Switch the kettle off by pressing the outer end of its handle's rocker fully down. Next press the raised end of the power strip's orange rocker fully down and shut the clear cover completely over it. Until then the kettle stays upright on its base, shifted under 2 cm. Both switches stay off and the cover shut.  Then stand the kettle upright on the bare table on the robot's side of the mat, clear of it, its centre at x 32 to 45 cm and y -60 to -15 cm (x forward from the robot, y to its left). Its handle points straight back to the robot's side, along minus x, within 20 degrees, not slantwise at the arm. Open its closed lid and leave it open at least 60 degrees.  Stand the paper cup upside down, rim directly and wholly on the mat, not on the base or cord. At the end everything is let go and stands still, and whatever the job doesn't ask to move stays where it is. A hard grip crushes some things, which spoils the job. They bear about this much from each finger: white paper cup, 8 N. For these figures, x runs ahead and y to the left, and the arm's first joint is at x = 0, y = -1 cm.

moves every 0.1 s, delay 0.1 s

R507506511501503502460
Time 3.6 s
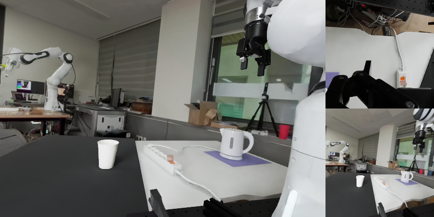C502 R574473396496599489409491458088e578395284

R513512522502506503460
R520518532503509505460
R523521538503510505460
R524521540502511506460
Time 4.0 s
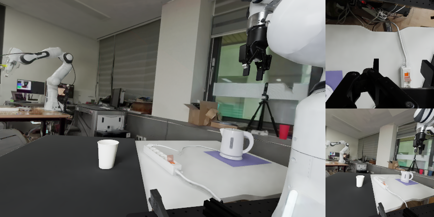C502 R576476399494599491408491462067e578394286

R523520542502511506460
R524518544503510506460
R525517545503510506460
R525517544503510506469
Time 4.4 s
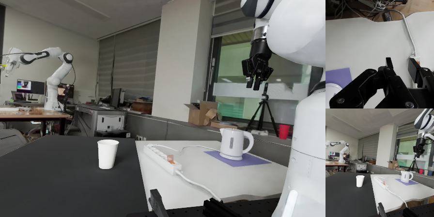C502 R583483409487599495405486472031e578391296

R526517544503509506478
R527518545503509505487
R527518545503509505500
R527518545503509505500
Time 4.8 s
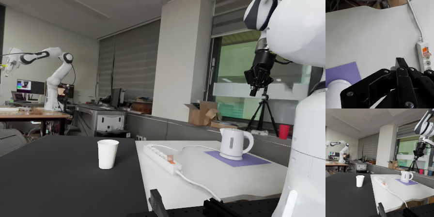C502 R590489421480598500403481483000e577389309

R527519546503509505500
R527519546503509505500
R527519546503509504500
R527520547503509504500
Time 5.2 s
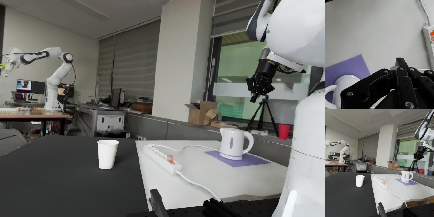C502 R597495432475597505403475493000e576389322

R527520547504509504500
R528520547504509504500
R530520546504509504500
R531520546503509504500
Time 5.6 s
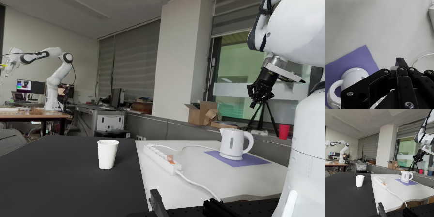C502 R603501443470595512405470503000e574391336

R531520546503509503500
R531521546503509503500
R530521546503509504500
R529521546504508504500
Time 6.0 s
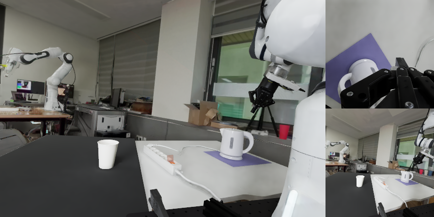C502 R611507454468593518407465512000e574396350

R528521546504508505500
R527521546503508505500
R526520545503508505500
R524519543503507506500
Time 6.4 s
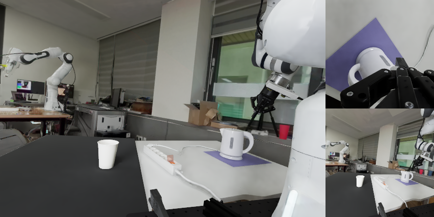C502 R619513465467591525410461521000e576403362

R520516539503506506500
R517513534502505505500
R512508525502503504500
R509505522502503504500
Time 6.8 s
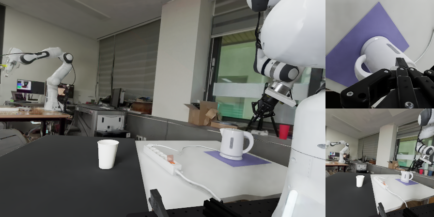C502 R625519474466589530413458526000e579410370

R507503519501502504500
R507502518501502504500
R506501517501502504500
R506502516501503504500
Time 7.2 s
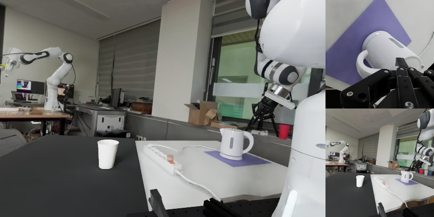C502 R627521478465588531414457528000e580413373

R505502515501503504500
R505502514501503504500
R505501514500503504500
R503500511500502504500
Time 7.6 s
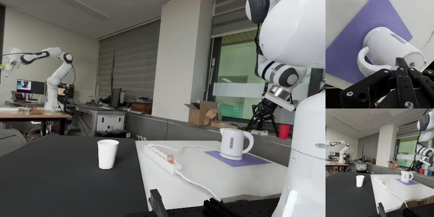C502 R629522481465588533415455529000e581415375

R502499509500502504500
R501498507500501503500
R500497506500501503500
R499496506500501503500
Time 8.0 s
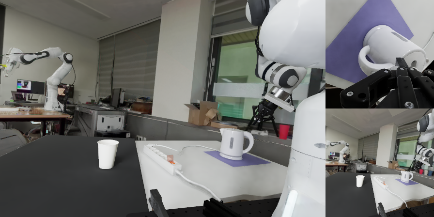C502 R630523482465587534416455530000e582417376

R499496506500501503500
R500497505
R501499503
hold
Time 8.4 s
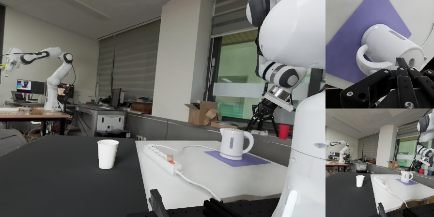C502 R629522483463587534417453530000e583417376

hold
hold
hold
hold
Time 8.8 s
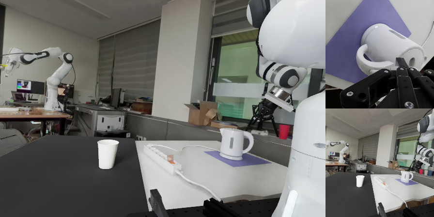C502 R630522483463586534418452530000e584418377

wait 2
R506498509
R512498518
R517498524
R519500525
R518502523
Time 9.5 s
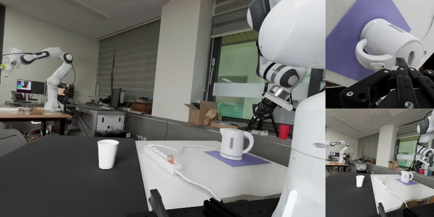C502 R632521487463586535418452531000e585420378

R513503517
R511503515
R509502513499500500500
R509501512
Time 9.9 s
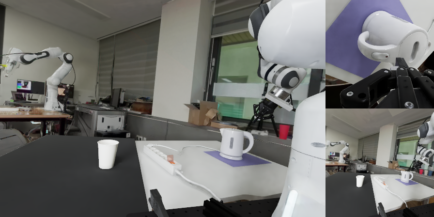C502 R636521492462586535418452531000e588425381

R509500511
R508500511
R508500510
R507501510
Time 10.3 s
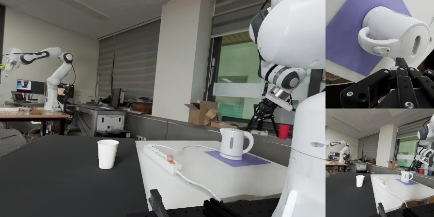C502 R638521495462586535418451531000e590429383

R506501507
R505502504
R503502502
R502501501
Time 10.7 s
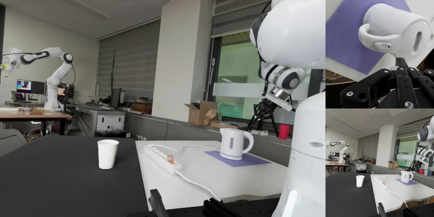C502 R639521497462586535418451531000e591431383

hold
hold
R502501500
R502501499
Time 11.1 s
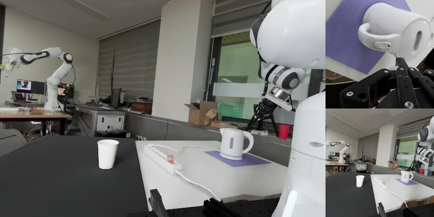C502 R639521497462586535418451531000e592431384

R502501499
hold
hold
hold
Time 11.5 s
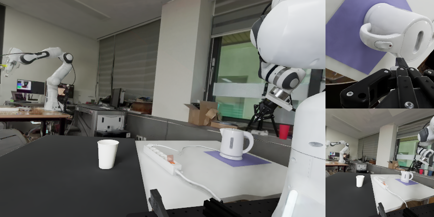C502 R639521497462586534418452531000e592432384

hold
R496511501
R493523503
R491532504
R492536506
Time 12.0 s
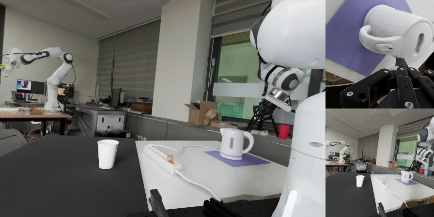C502 R638522497462586533418452531000e592432384

R496533507502501498500
R499527507503501498500
R501519507504501498500
R503514507504501498500
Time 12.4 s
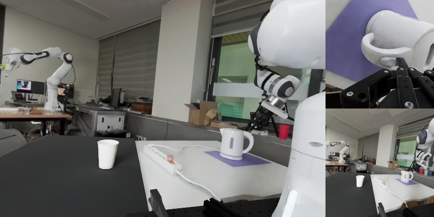C502 R635533497461587531418452532000e592436386

R503509507505501498500
R504507507505500498500
R504507507505500498500
R504507506505500498500
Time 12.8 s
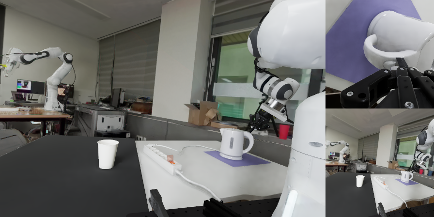C502 R635537497462587531418452533000e592438387

R504508506505500498500
R503508506505500499500
R504507506505500499500
R504508506505500499500
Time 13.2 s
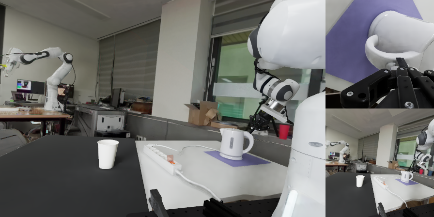C502 R635538497462587531419452533000e592439387

R505509505504500498500
R505510505504500498500
R506510504504500498500
R507511504504500498500
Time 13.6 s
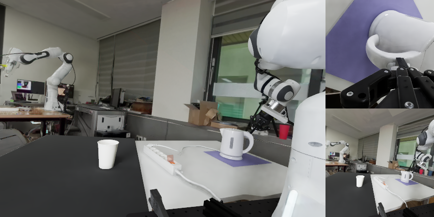C502 R636538497461587531419452533000e593439387

R507510504504500498500
R507509504504500498500
R507508503504500498500
R507507503504499498500
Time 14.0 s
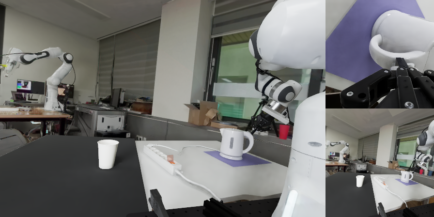C502 R637539496462587532419452533000e593439387

R505507504504499498500
R503505505504499498500
R502504505504500498500
R501504505504500498500
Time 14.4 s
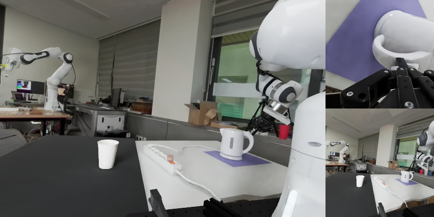C502 R639540496462587532419452533000e594440387

R502504505504500498500
R501504504503500499500
R500503502
R500503502
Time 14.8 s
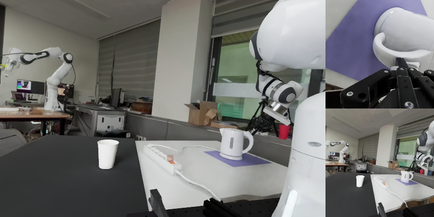C502 R639540497462586533418452532000e594440387

R499503501
R499503500
R499503499
R498502499
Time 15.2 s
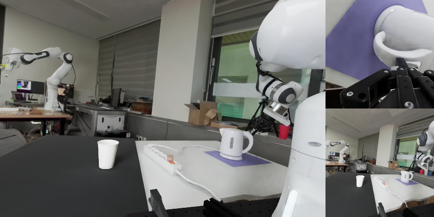C502 R640540497463586535418452531000e594440387

R498502499
R497501498
R497501498
R501496497
R505491495
R506485492
R507479489500499499500
R500472481500498498500
R493465473500497498500
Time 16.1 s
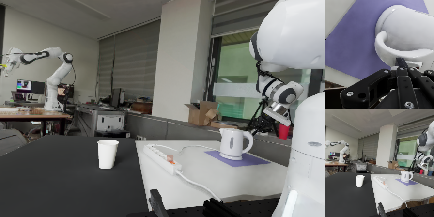C502 R640540497463586535418452531000e593439387

R483460466500497497500
R476459461500496496500
R470462458500496495500
R467465457500495494500
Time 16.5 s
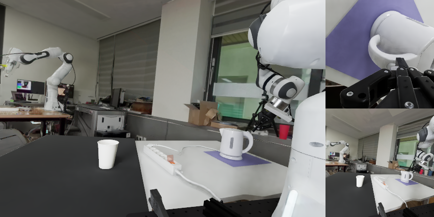C502 R636534492464586535416454527000e589430384

R464470457500495494500
R462474457500494493500
R460479459500494493500
R459482461500493492500
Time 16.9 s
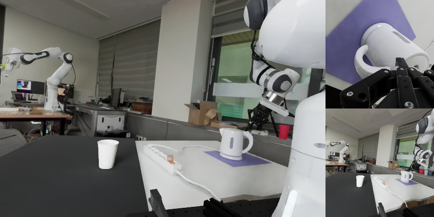C502 R627529486467588534412458523000e582419378

R459485463501493492500
R459486464501492492500
R459488465501492492500
R460489466501492492500
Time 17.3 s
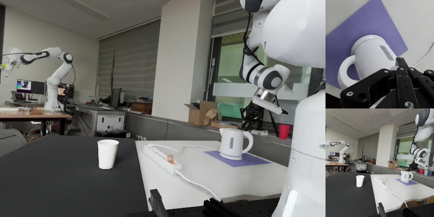C502 R613528479471590533408465517000e575411372

R460491468502492493500
R460493469502492493500
R461495470502492493500
R461497471502492493500
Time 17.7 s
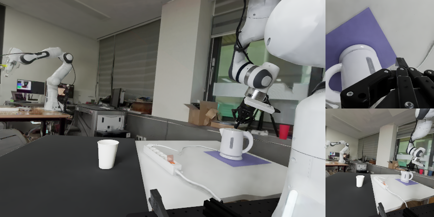C502 R599530472477592531404473508000e568405365

R461498472502492493500
R462500473503492493500
R462500474503493493500
R462501475503493493500
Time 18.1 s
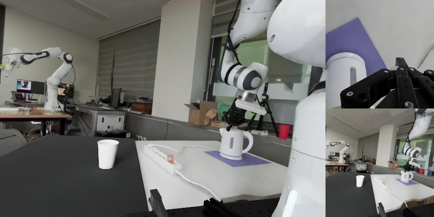C502 R586534466482593531402480501000e564402361

R462501476503493494500
R462501477503493494500
R462501479503493494500
R462500480503493494500
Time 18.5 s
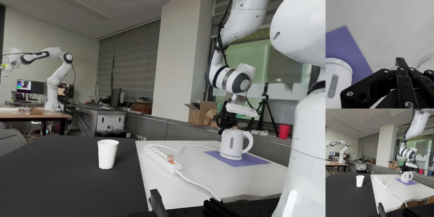C502 R574539460487594530401489493000e560401359

R462501480503493494500
R462501480503493495500
R461502481503494495500
R462502482503494495500
